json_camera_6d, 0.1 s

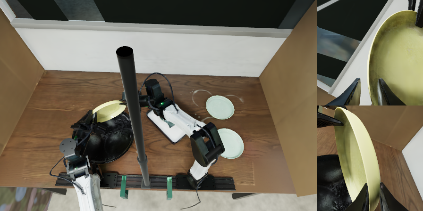R -176 -15 846, -96 4 26, 0 -99 14, 14. L -295 35 786, 21 -88 42, 53 46 71, 21. Camera 987, 3 -55 -84
{"right": {"position": [-0.176, -0.015, 0.846], "rotation": [-0.265, -0.139, -0.954, 0.000, -0.990, 0.144], "gripper": 0.014}, "left": {"position": [-0.295, 0.035, 0.786], "rotation": [0.822, -0.073, -0.564, 0.529, 0.464, 0.711], "gripper": 0.021}}

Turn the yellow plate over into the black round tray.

{"right": {"position": [-0.177, -0.013, 0.847], "rotation": [-0.266, -0.141, -0.954, -0.008, -0.989, 0.148], "gripper": 0.000}, "left": {"position": [-0.294, 0.039, 0.793], "rotation": [0.832, -0.071, -0.551, 0.516, 0.464, 0.720], "gripper": 0.008}}
